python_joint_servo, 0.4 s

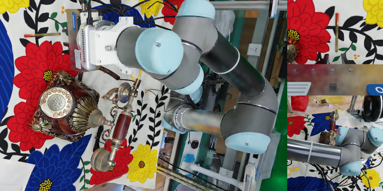R joints -17 -58 70 -94 -96 -31, 648 -105 61, -17 -5 -98, 26 -96 0, 25. Camera 1075 -57 649, -81 10 -58, -59 -17 79
arm.servo_j([-0.289, -1.014, 1.226, -1.636, -1.672, -0.541])
arm.gripper.move(0.025)

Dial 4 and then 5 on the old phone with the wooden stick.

arm.servo_j([-0.223, -0.694, 0.785, -1.279, -1.773, -0.445])
arm.gripper.move(0.024)
